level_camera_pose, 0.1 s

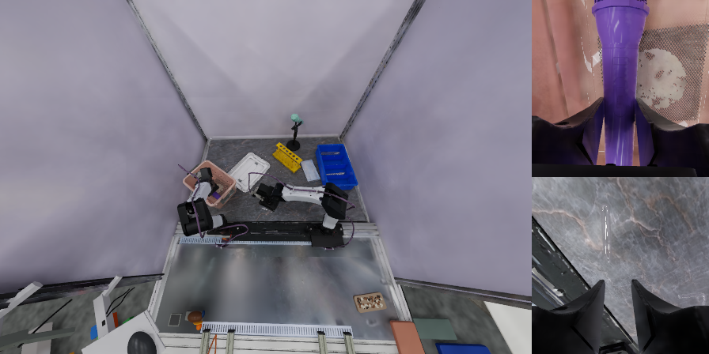R 3 888 287, -26 96 10, 44 3 90, 31. L -397 905 404, -42 85 31, 66 5 75, 34. Camera 955, -3 87 49, 100 4 0
R501722322474596510544503590031 L401726351458585531566505575034

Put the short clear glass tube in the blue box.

R493723323470594516548500588032 L399728354455582535563502577000
